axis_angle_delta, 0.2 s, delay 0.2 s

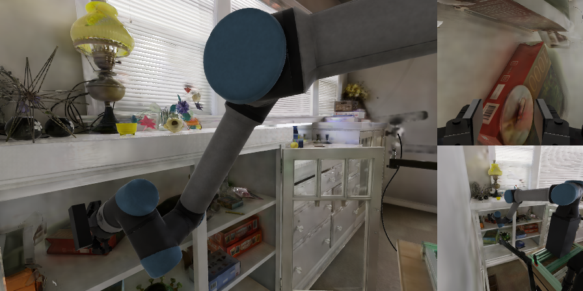R 818 335 122, 84 5 -54, 54 -9 84, 42. Camera 193 554 421, 61 -79 -11, -79 -61 -2

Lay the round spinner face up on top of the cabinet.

position: 3.7 -3.8 -2.6; rotation: -0.80 -0.15 0.57 7.4; gripper: 4.3
